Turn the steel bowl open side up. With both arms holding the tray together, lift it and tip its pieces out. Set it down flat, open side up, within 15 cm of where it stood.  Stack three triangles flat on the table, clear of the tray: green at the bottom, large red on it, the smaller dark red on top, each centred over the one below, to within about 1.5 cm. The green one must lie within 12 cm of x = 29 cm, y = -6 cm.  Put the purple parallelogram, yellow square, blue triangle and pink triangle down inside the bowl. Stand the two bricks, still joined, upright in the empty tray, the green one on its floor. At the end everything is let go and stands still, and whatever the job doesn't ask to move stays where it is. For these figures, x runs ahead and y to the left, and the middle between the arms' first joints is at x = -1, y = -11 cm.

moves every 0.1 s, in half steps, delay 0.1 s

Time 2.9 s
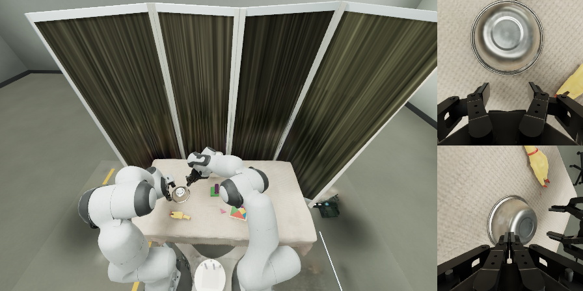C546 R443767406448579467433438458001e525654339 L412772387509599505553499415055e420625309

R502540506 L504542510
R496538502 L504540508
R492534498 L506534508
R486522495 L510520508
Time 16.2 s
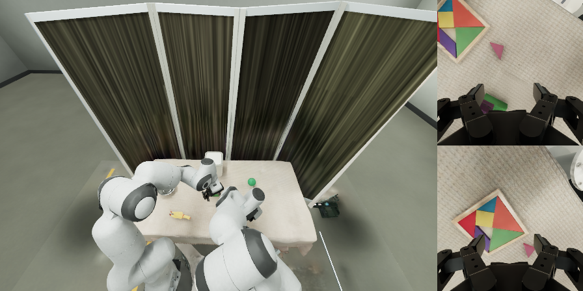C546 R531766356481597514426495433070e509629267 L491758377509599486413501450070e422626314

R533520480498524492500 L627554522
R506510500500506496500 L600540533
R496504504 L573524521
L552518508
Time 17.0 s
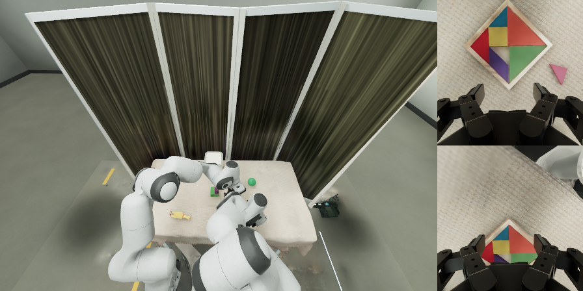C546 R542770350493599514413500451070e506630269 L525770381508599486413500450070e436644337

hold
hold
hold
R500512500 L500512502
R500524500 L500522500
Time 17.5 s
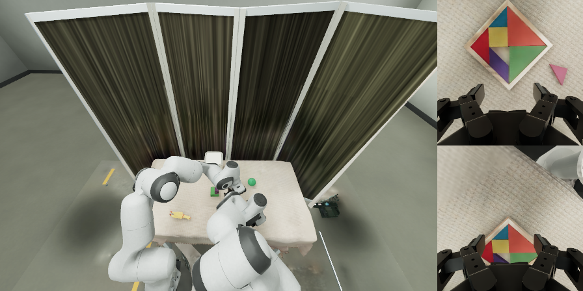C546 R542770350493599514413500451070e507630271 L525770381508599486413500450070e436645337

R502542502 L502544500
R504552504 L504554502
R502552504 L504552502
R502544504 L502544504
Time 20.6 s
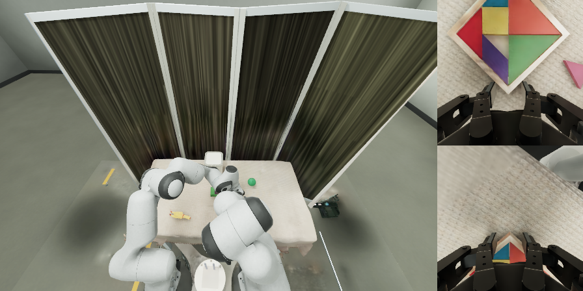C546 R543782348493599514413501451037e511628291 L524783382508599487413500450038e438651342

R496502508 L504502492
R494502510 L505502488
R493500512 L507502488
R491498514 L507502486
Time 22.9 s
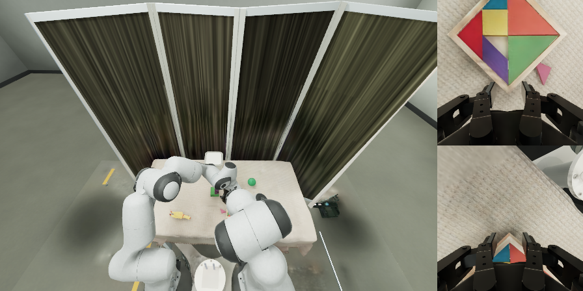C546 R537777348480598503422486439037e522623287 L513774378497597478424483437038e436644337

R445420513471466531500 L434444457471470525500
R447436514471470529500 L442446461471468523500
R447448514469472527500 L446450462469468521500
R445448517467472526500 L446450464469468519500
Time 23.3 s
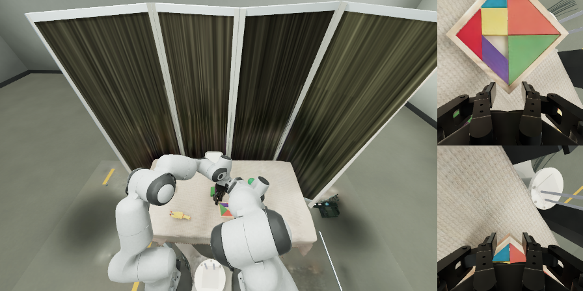C546 R527763348464590474445457428037e523623284 L496763371486589456446456429038e433639332

R443452515467472524500 L448454464467468518500
R447460512469476519500 L448456466465470518500
R463474514481486513500 L479476481480482509500
R461478514478482511500 L481478481478482507500
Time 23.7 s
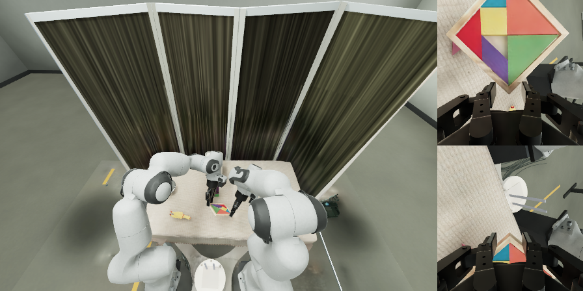C546 R518754349459575448467434432037e551622299 L483754365486574434468433433038e429639332

R450472508468474511500 L466472468470474511500
R431464513459472514500 L446466466461468512500
R437468521461476514500 L455470474462468508500
R443470513460474510500 L463474470460472508500
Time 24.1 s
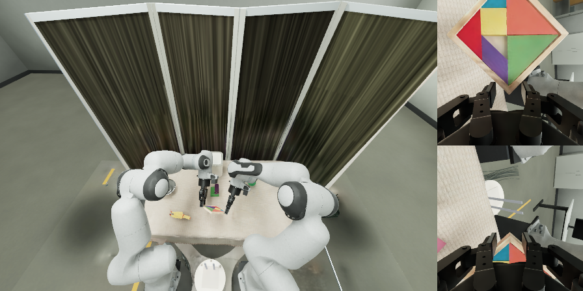C546 R509749349465556425485417446037e575636317 L472748359494555417485417446038e424641334

R439474513460474508500 L463476472460472508500
R447478512456480506500 L471478481458476506500
R457480512454486506500 L483482487458482506500
R474484509452494504500 L502484496454492506500
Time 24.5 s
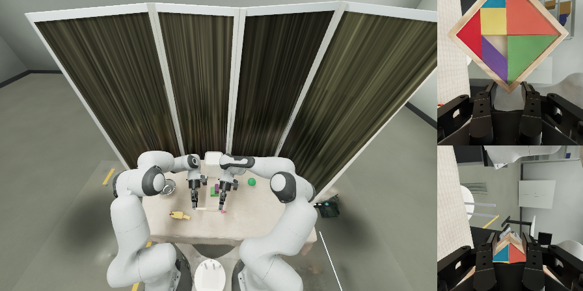C546 R500743350479528406497404472037e576655338 L462743353508526404497404474038e417647340

R482486509450500504500 L510488502454496504500
R486490507452502502500 L514494507454498504500
R486494507454502502500 L514496507456498504500
R484496505468502501500 L512498507470498503500
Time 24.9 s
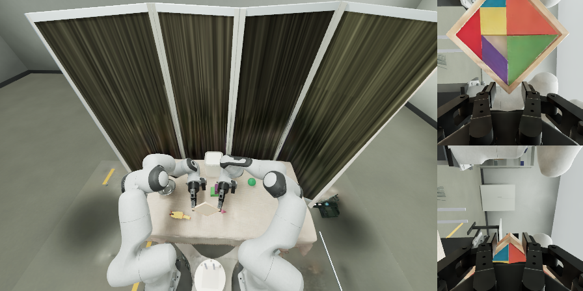C546 R500741351481492402500400508037e574673348 L461740352509491401500400509038e415662350

R484498505478502501500 L512500505482498503500
R486496503492504500500 L512498503494498504500
R486496503 L514498501
R486500503e488494503 L512502501
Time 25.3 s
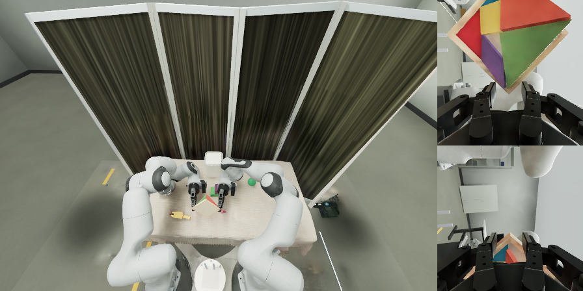C546 R499740351481479404500402521037e573680351 L461740353510478403500402522038e415669354

R486500501 L512502501
R484500499 L512502501
R484502499 L512504501
R486502501 L512504501
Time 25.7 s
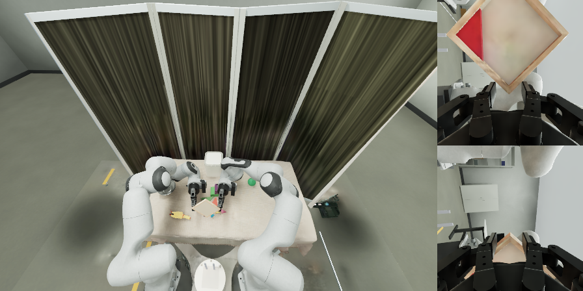C546 R499740351480480404500402520037e572679351 L461740353510478403500403522038e415669354

R486502501 L512504499
R486502501 L512504499
R486502501 L512504499
R486502501 L512504499
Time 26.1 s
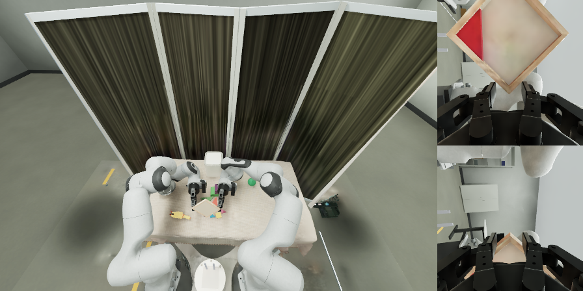C546 R499740351480480404500402520037e573679351 L461740353510478403500402522038e415669354

R486502501 L512504499
R486502501 L512504499
R486470491484502501500 L512472489488498503500
R485440481470502501500 L511442479474500503500
R486442509480502501500 L512444509482498505500
R488460547 L516462547
R487492521 L513494519506498502500
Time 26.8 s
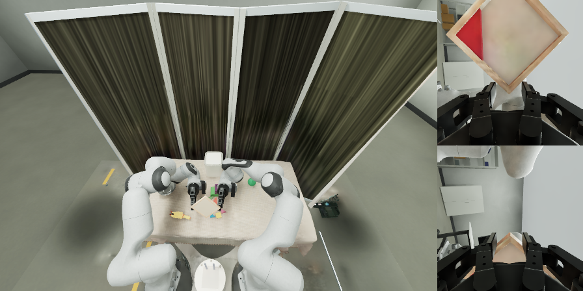C546 R499731349481467408501406534037e574679350 L461731351509465407501406535038e415668353

R482524463 L510526463
R484534447 L510536448
R485512483e494492500 L511514481
R485494513e488490501 L513496511504498504500
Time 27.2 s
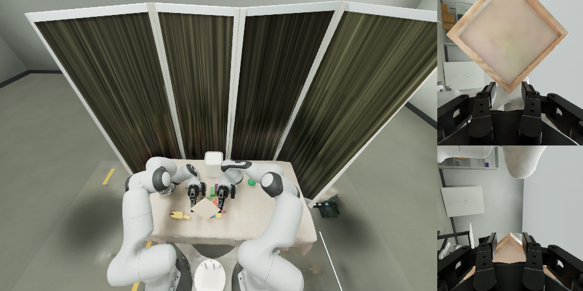C546 R499733348481467407501406533037e573679350 L461733350510466406500406534038e416668353

R484496505 L512498503
R486504497 L512506495
R486506499 L512506497
R486502501 L512504499
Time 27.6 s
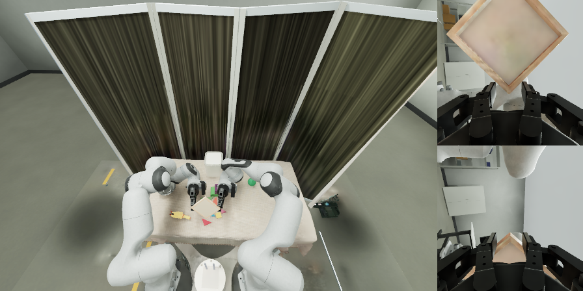C546 R499732349481468407501405532037e572677350 L461732351510466406501406534038e415668353

R486502501 L512502499
R486502501 L512502499
R486502501 L512502499
R486502501 L512502499
R486502501 L512504499
R486502501 L512504499
R486502501 L512504499
R486502501 L512504499
R486502501508504500500 L512504499512498501500
R486502501518504499500 L512504499522498501500
R484502501536502498500 L512504499540500500500
R484504497548502498500 L512504495550500500500
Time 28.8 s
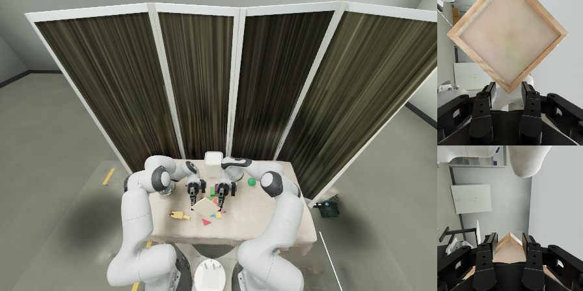C546 R499733349481477405501403523037e572673348 L461733351510476403500403524038e416663351

R486508497554502498500 L514510495556498499500
R488512495554504498500 L516512495554496500500
R506520506554504500500 L532520505554498500500
R523522513554504500500e487408433 L549522514554498500500
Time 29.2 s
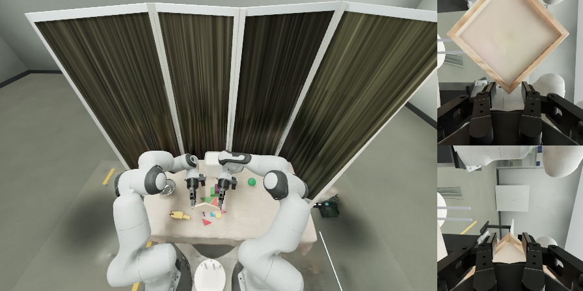C546 R500734350481511402499401489037e571657341 L461734351510510401499401490038e418648341

R545524526552504500500e485410425 L571526525556498497500
R553526530554502498500 L579528528556498497500
R560532531554502500500 L586532532554498498500
R559536529554502500500 L588534532554498498500
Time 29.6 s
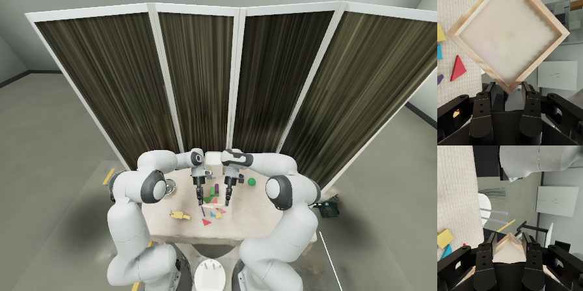C546 R513739357482553417497416446037e567637323 L474740358510553416497415447038e424635328

R562542531554502500500 L590540534554496498500
R562544533554502500500 L588542534554496498500
R564550533552502500500 L590546536554498496500
R566554535552502502500 L592550538554498496500
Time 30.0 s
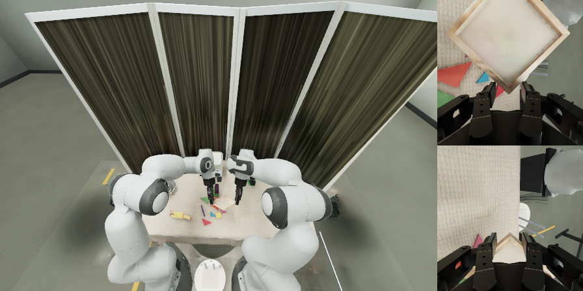C546 R529748365483582445496443418037e559625306 L490748366512581443496443418038e430629319

R564560537552500502500 L590554538552498498500
R564562537552502502500 L590556538552498496500
R562564537548502500500 L590560538548498496500
R562568537544502500500 L590564538544498496500
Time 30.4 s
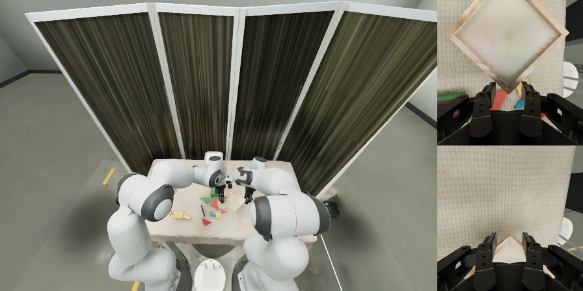C546 R544758372484595475496474404037e549621297 L505758373513595473495473404038e435629316

R544570532532500503500 L573566531534500498500
R529574527522500503500 L557566525526500499500
R507568516510500504500 L533560515514500497500
R492560508e546532552 L520554507506500498500
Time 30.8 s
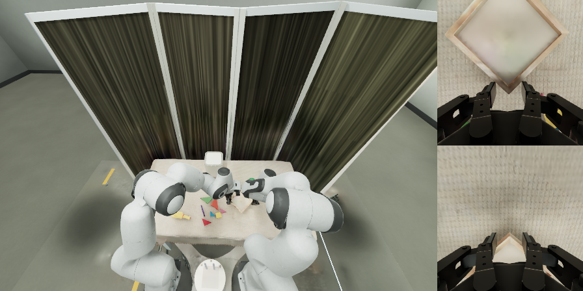C546 R557774378484599500495499400037e564625303 L519775380514599497495498400038e444636325

R484542505e518524541 L512538503
R486532507 L514524505
R490520502 L518510501
R490516502 L518504501
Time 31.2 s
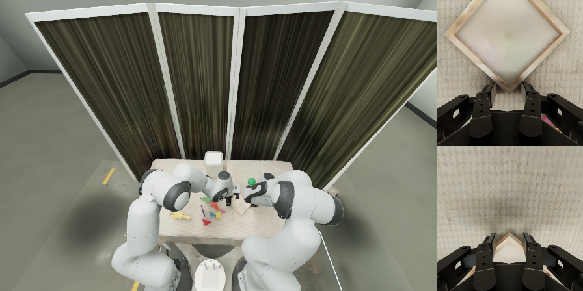C546 R557781379485599500495500400037e570629310 L518783380514599498495499400038e447641329

R488506503 L516502501
R488504503 L516502501
R488502501 L516502501
R488502501 L516502501
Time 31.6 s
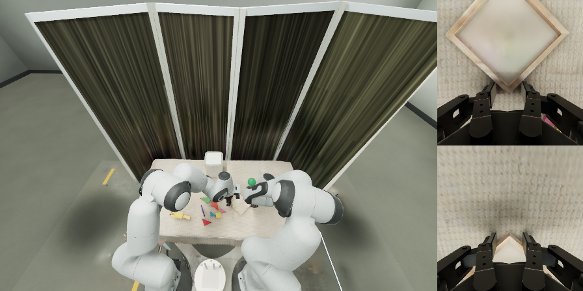C546 R557783379484599500495500400037e571630311 L519783380514599498495499400038e447641329

R488502501 L516502501
R488502501 L516502501
R488502501 L516502501
R488502501 L516502501
R488502501 L516502501
R488502503 L516502501
R488502501 L516502501
R488502501 L516502501
R488502503 L516502501
R494502502502500500524 L508502500502500498523
R500502504502500500524 L500502498502500498523
R500504504500500500520 L500502500502500498520
R502504500498500500512 L498498504502500498512
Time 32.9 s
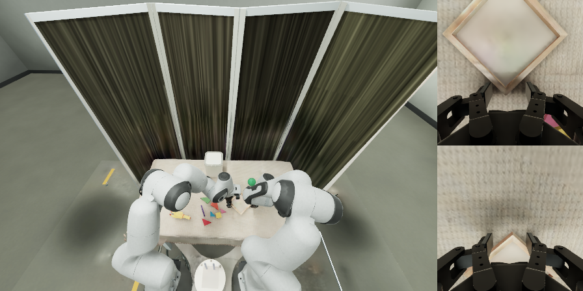C546 R557783380485599501495500400053e571630311 L519783379515599498495499400053e447641329

R502486498 L498480506
R502466496 L498464506
R509422480500500496500 L479432517500498504500
R514392463500500492500 L461414528500498508500
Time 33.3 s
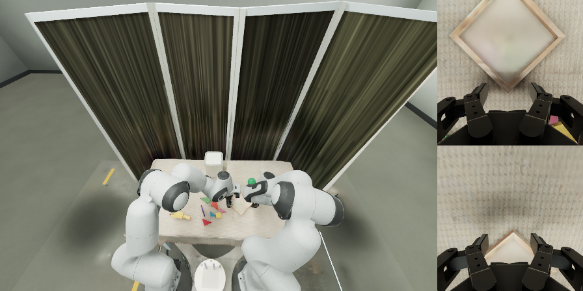C546 R558778380485599501495500400061e565628306 L518779381515599499495499400061e445639327

R521372441499500486500 L430410551501498512523
R521368435499500486500 L413420564501498514523
R523372435499500486500e303524359 L409448570501498514520
R525380437499500488500e362540366 L417466566503498514511
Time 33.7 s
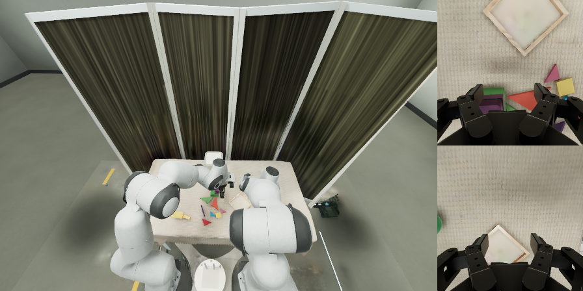C546 R563754370495600500495500400061e530621284 L503762392506600499497499400077e439631319

R514430457500500494500 L450492542502498510500
R509476478 L471502525502498506500
R506498494 L490506510
R504496498 L496500506
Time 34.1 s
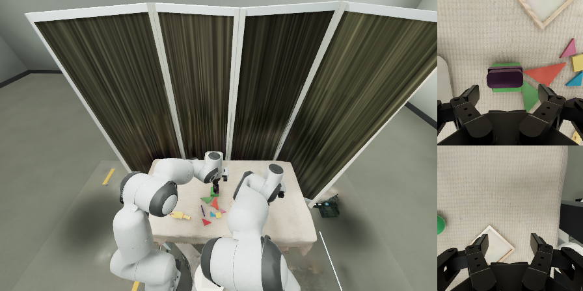C546 R565741362500600500495500400061e513627268 L493760399501600499498499400083e437631320

L500494506
L500496504
L498496502
L498496502
L498496502
